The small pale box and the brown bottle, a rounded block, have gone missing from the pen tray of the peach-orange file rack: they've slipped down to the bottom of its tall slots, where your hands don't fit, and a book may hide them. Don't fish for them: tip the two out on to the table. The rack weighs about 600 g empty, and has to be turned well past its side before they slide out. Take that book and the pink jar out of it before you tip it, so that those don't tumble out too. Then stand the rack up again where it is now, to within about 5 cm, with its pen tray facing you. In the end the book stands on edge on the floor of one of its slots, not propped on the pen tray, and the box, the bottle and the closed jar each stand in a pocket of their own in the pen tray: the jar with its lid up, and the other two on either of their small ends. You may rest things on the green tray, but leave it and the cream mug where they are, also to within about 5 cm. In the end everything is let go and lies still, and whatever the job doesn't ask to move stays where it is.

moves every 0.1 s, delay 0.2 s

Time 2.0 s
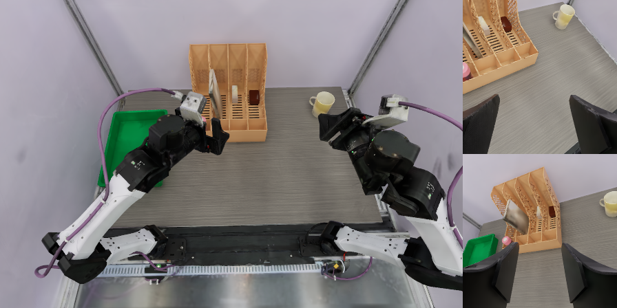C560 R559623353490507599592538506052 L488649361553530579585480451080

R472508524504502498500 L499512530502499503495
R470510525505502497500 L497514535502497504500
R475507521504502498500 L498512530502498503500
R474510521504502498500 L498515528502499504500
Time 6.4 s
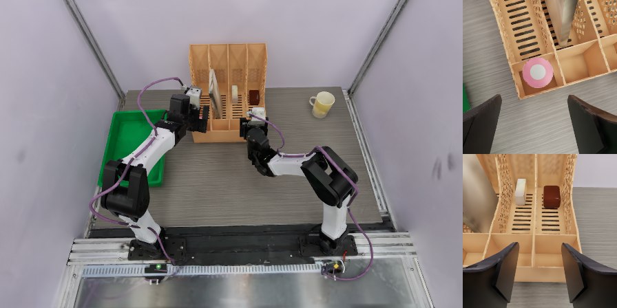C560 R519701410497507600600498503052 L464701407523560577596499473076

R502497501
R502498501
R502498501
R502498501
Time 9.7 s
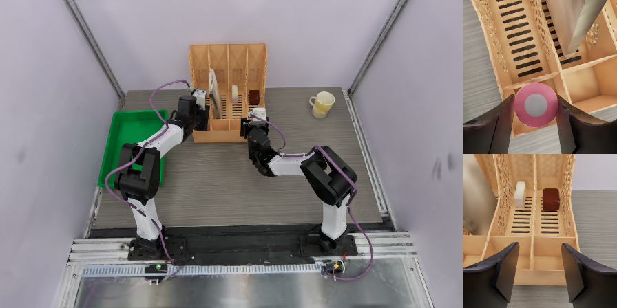C560 R520701411497505600600499503052 L467713417523560577596499473044

L500490499
L500478499
L500466499
L499454498
L498448495
L497447494
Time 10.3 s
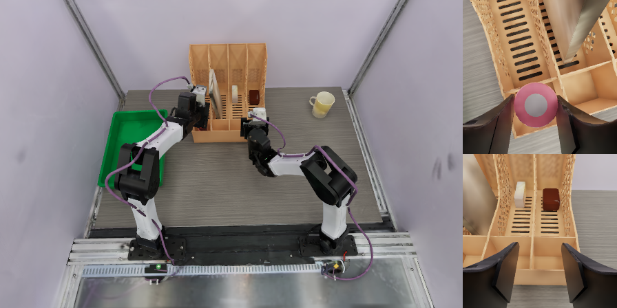C560 R520701411497505600600499503052 L468709419523560576596499473044

L491443493501498500490
L485441492502497500490
L483449492501497500490
L472457490501494500490
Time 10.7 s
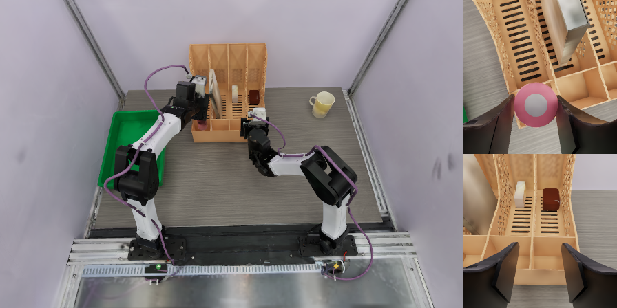C560 R520701411497505600600499503052 L468696419522561576596499473044

L460465489500492500490
L461477487499492500490
L457484486498491500490
L456489485499491500490
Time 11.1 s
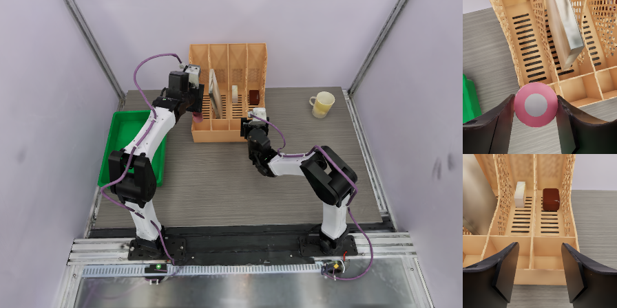C560 R520701411497505600600499503052 L460687419519560578598499478044

L452493483499490500490
R497500502 L448499480499488500490
R494500503 L448505478499488500490
R491500505500500499500 L450508479499488500490
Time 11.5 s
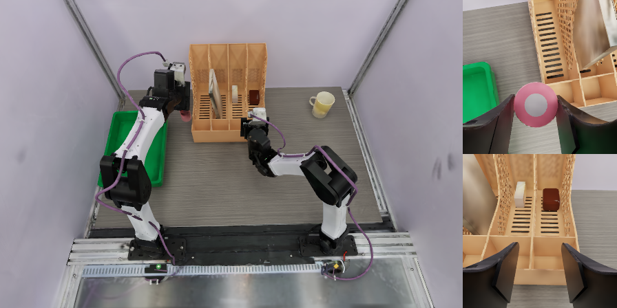C560 R520701411497505600600499503052 L448684418511559580599499487044

R492497505 L461505484500491500490
R484492509502500499500 L461503484501490500490
R477490510 L461504483502490500490
R471490512503500498500 L456506479502489500490
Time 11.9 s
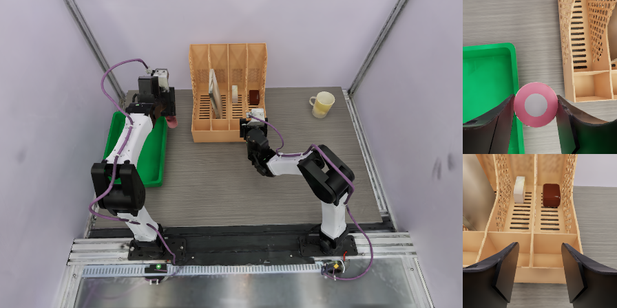C560 R519703412497507600600497503052 L436688413503561579600499497044

R477493508 L463503482502491500490
R474494509501502496500 L466507484503491500490
R469494512501503496500 L471512484503492500490
R460493515501503495500 L469519481502492500490
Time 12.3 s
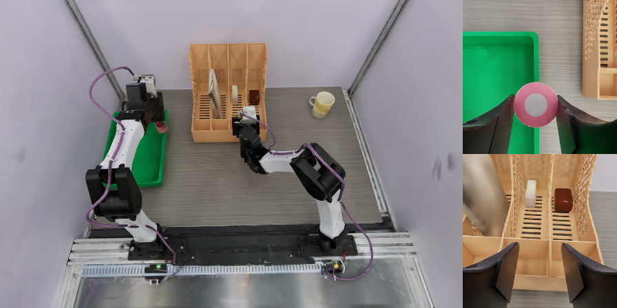C560 R511704414495506600600496506052 L424691409496561579600499506044

R455497512501503494500 L470523482501492500490
R456501509500503492500 L473523486503493501490
R461502508500503492500 L480522488503494501490
R474500505500504494500 L486514491504496501490
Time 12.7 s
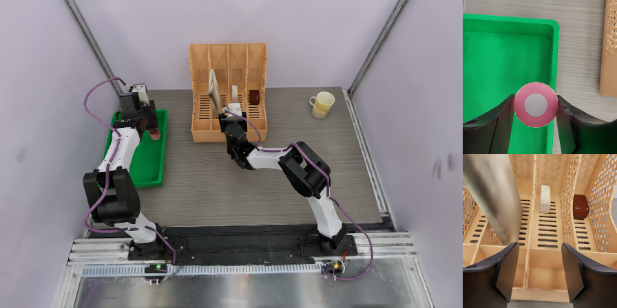C560 R496703419495505600600492506052 L416700405491562577599498513044

R480499504500504495500 L489512494504497501490
R484497503500504495500 L491512496504497501490
R482495503501503496500 L492515495503498501490
R483496501501503496500 L492517494502498501490
